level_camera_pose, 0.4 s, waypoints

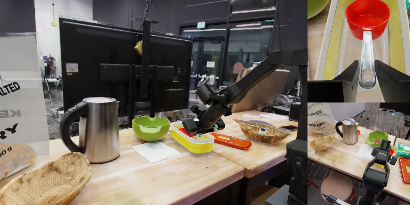R 200 270 776, -26 77 58, 91 -1 42, 17. Camera 339, 1 18 98, 100 -5 0
R550568444474577558591499542017

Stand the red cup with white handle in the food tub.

R550570444474578558591499542040
